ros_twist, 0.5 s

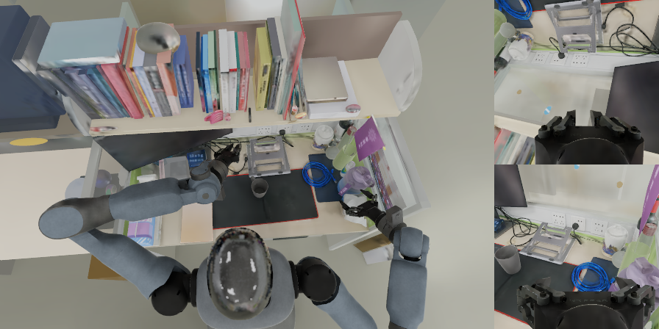R 304 -459 276, 76 30 -58, 37 -93 0, 103. L 487 -1 445, 77 -32 -54, 22 94 -25, 25. Camera -8 -22 1305, 43 -2 -90, -7 -100 -2

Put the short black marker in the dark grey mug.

right_twist: {linear: {x: 0.000, y: 0.000, z: 0.000}, angular: {x: 0.00, y: 0.00, z: 0.00}}
right_gripper: {position: 0.103}
left_twist: {linear: {x: 0.064, y: -0.105, z: 0.155}, angular: {x: 0.40, y: -0.26, z: 0.34}}
left_gripper: {position: 0.026}
